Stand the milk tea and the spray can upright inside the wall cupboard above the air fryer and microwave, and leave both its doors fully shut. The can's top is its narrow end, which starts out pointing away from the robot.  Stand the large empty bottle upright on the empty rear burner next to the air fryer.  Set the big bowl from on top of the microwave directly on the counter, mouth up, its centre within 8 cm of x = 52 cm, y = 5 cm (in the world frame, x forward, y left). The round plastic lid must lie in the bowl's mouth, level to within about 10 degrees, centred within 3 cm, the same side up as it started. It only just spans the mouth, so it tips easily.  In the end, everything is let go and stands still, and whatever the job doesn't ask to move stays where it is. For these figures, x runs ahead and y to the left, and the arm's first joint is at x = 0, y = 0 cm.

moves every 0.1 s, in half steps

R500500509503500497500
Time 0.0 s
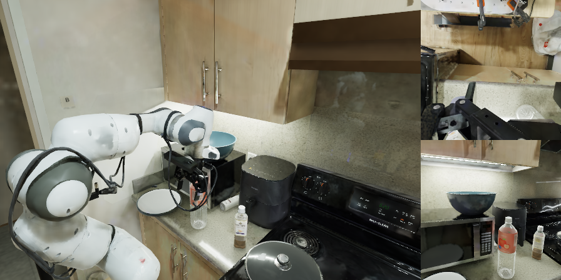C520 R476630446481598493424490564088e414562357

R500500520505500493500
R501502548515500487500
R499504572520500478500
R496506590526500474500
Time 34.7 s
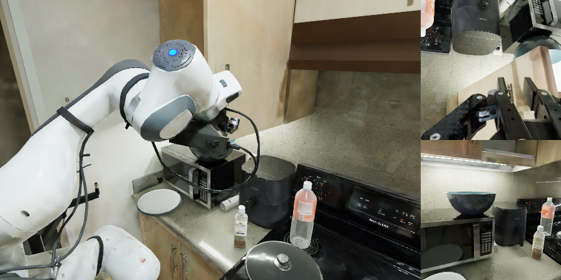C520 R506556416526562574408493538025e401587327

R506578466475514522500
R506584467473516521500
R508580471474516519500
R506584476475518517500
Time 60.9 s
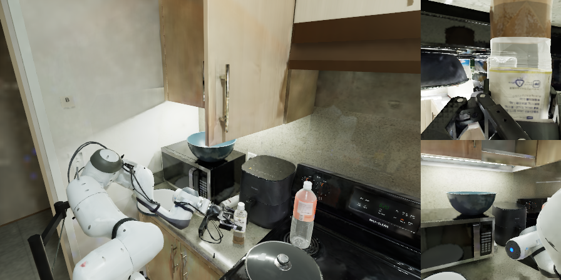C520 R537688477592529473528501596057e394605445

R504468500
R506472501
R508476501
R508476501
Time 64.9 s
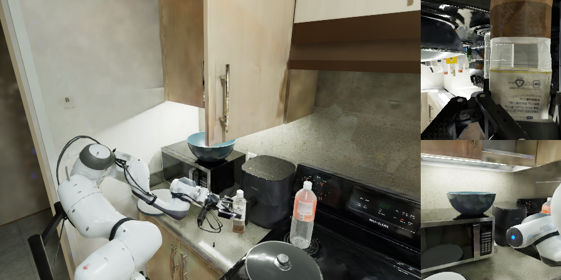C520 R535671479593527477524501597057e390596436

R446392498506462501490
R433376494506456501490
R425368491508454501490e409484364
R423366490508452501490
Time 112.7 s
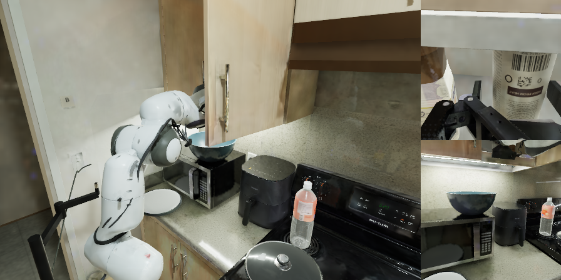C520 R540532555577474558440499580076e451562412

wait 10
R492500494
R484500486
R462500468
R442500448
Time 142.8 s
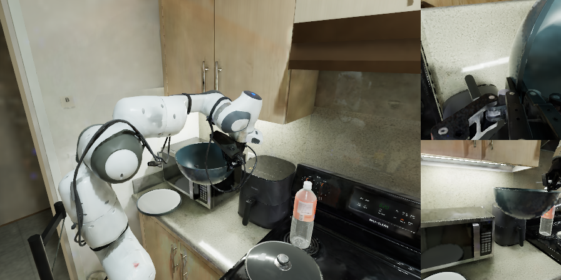C520 R517617475480594527440467572005e436555383

R533582488497476501495
R538588493496476498495
R539594495496476498495
R532572497496480498495
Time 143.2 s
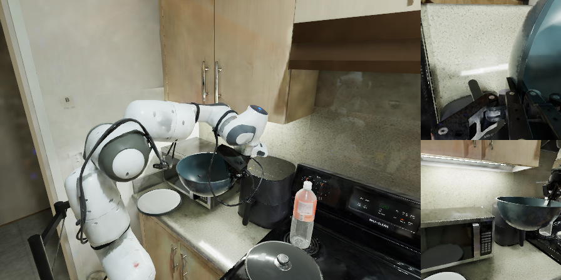C520 R521629473478594525433467567005e440555385

R531572494496480500495
R533574495496480498495
R536584494495478498495
R528566495495482498495
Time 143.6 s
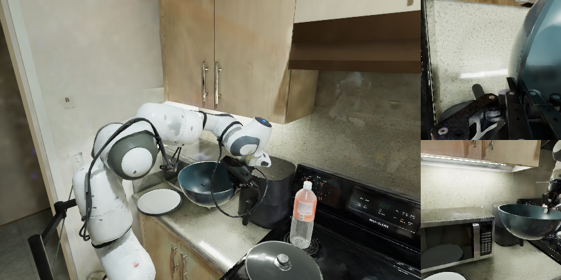C520 R524640472476594522429467562005e444556388

R528572495494482499495
R529576493495482498495
R530584491495482498495
R530594491495482498495
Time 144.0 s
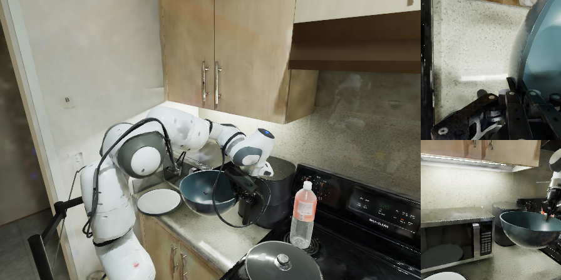C520 R527652471475595520426468559005e448557391

R527600492494482499495
R525596493494484499495
R521596496496486500495
R521596498496486498495
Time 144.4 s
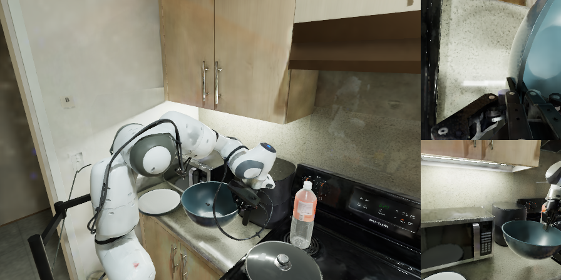C520 R529666469475595518423469556005e453558396

R515590500498488499495
R512586503497490501495
R508576506499490502495
R508566508499492502495
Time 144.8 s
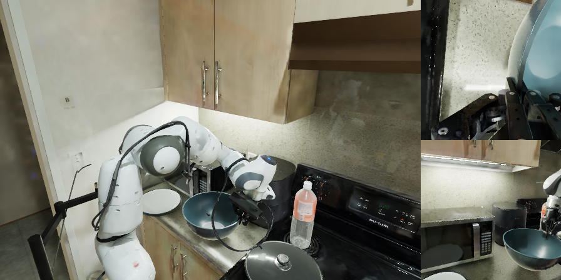C520 R530679468475595516422470555005e458560400

R505556509499492502495
R504538511500492500495
R501532512502492501495
R501526512502492501495
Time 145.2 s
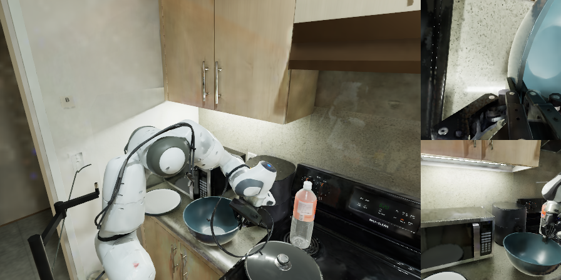C520 R531685468475595516422470554005e461562402

R499524513501494503495
R500524511499494502495
R500524511499494502495
R501524513500492500495
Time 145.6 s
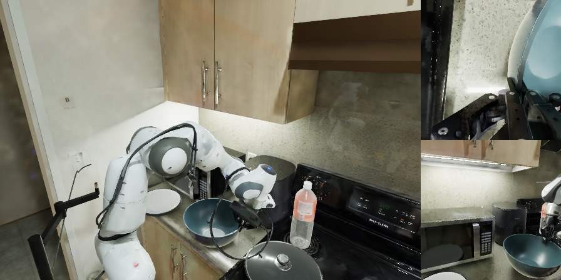C520 R531688468475595516422470555005e462562403

R499522513500492500495
R498518514501492503495
R498514514501492503495
R498508514501492503495
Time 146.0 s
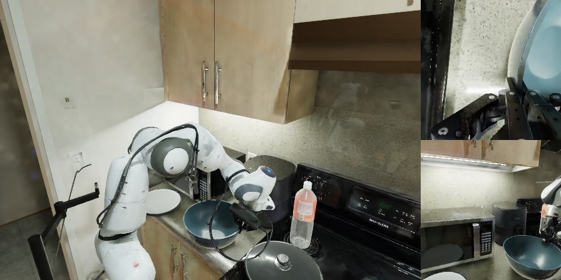C520 R531690468474595516422470554005e462563404

R501506513500492500495
R501504513500492500495
R501504513500492500527
R501504512499494502527
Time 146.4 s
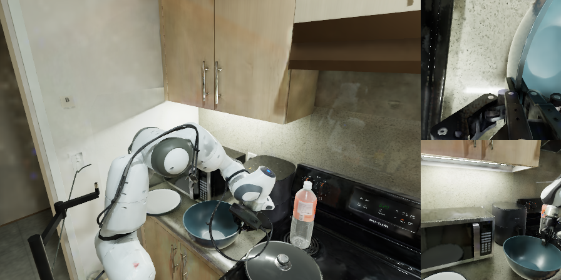C520 R531690469474595516421470553012e463563404

R502502510499496502525
R502504505499498502516
R499504502499498502506
R498504499
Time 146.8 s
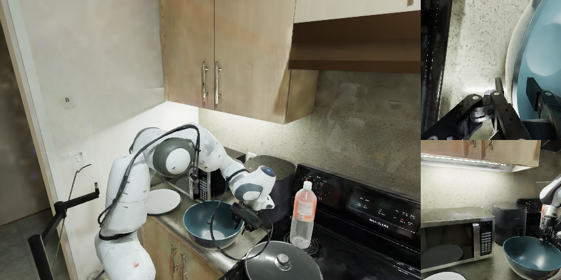C520 R531690470474595516420470552032e463563405

hold
hold
hold
hold
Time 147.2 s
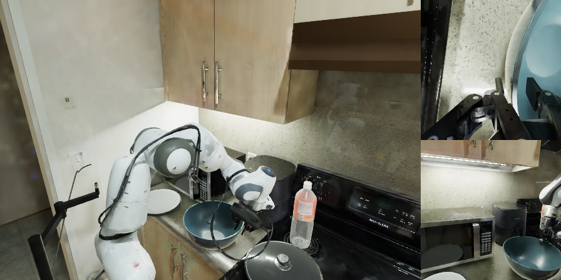C520 R531691470474595516420469552032e464564405

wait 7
R502490496
R504480495
R506452496497500497500
R508426497496500494500
R505396502493500486500
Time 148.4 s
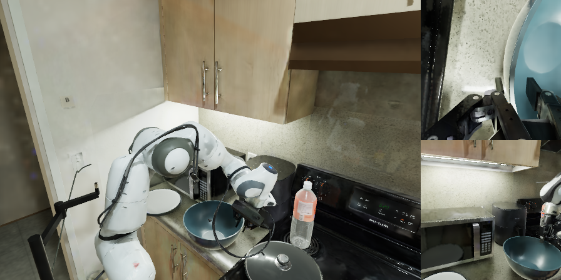C520 R532685470474595516420470551032e462563403

R499378506490502478500
R483370519486502468500
R470370528485500460500
R453382536483498455500
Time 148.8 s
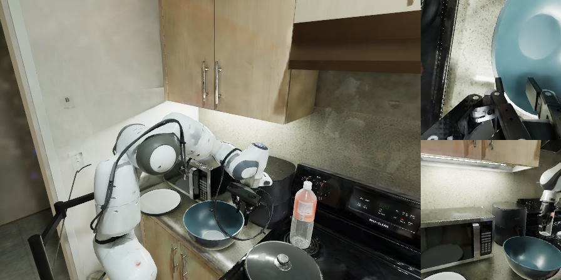C520 R532667474488599510416485552032e453559398

R441398540484496452500
R431420537488494449500
R429436539492492448500
R427456538497488446500
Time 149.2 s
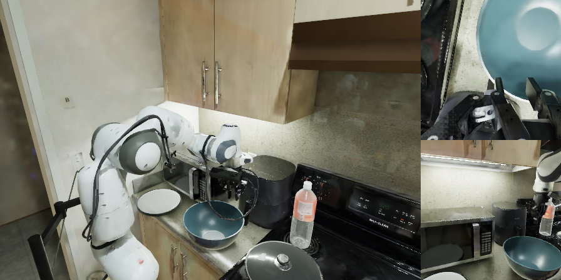C520 R523654482511599503412508548032e442556391

R425468537501486448500
R420486537505480450500
R415496535506476450500
R437502520507482464500
